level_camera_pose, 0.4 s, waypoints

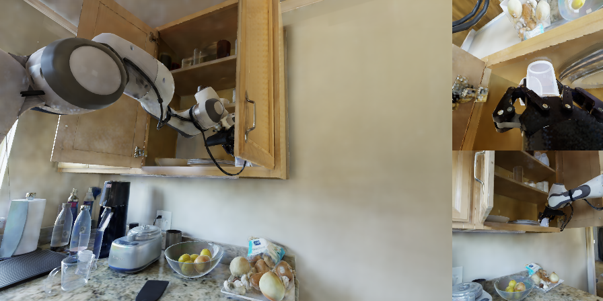R 76 -111 819, 53 69 49, -68 0 74, 71. Camera 446, -1 -17 98, 100 -4 0
R519472455553569549432500574071

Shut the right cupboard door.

R519473455553569549432500574088
